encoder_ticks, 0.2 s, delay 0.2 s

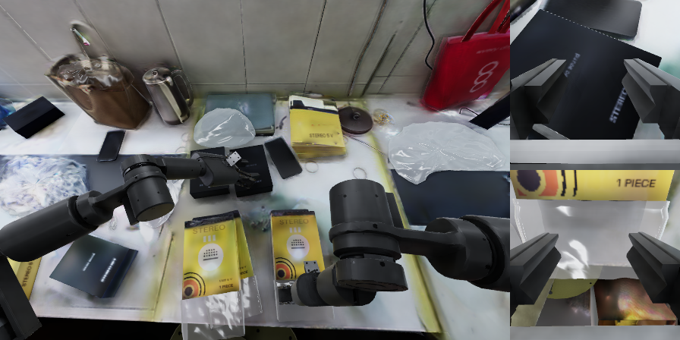R joints -14 74 -3 -99 81 87 79, 260 -206 84, -10 -2 -99, 8 -100 1, 57. L joints -128 -105 152 -59 -20 49 -10, 595 -57 83, 42 -52 -75, -78 -62 0, 48. Camera 288 -99 635, 49 4 -87, 4 -100 -3
1883,2891,2016,926,2971,3036,2948,57,587,859,3772,1379,1817,2605,1936,48

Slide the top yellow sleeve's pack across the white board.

1874,2883,2035,932,2975,3034,2886,60,585,857,3772,1381,1811,2602,1945,50
